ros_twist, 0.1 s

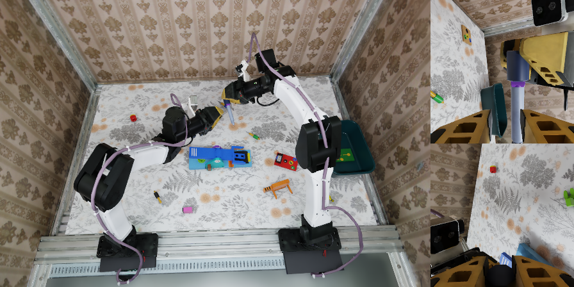R 458 -46 219, 11 84 -53, 25 -54 -81, 21. L 396 -20 204, 53 -84 -13, -10 -22 97, 24. Camera -138 -9 939, 49 1 -87, -3 -100 -2

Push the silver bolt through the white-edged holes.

right_twist: {linear: {x: 0.000, y: 0.000, z: 0.000}, angular: {x: 0.00, y: 0.00, z: 0.00}}
right_gripper: {position: 0.007}
left_twist: {linear: {x: 0.005, y: -0.003, z: -0.002}, angular: {x: 0.00, y: 0.00, z: 0.00}}
left_gripper: {position: 0.023}
